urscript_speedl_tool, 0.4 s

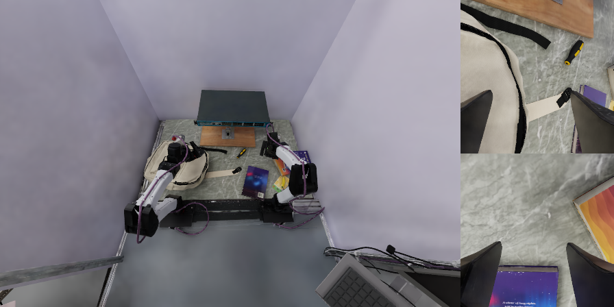R 286 886 518, 12 87 47, 97 0 -26, 70. L -181 791 472, 40 48 78, 78 -63 -1, 84. Camera 975, 2 86 51, 100 -3 0

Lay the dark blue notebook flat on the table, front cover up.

speedl(in_tool([-0.087, -0.033, -0.057, 0.01, 0.04, 0.00]), a=5) # right
rq_move(51) # right
speedl(in_tool([-0.001, 0.000, 0.000, 0.00, -0.01, 0.00]), a=5) # left
rq_move(9) # left
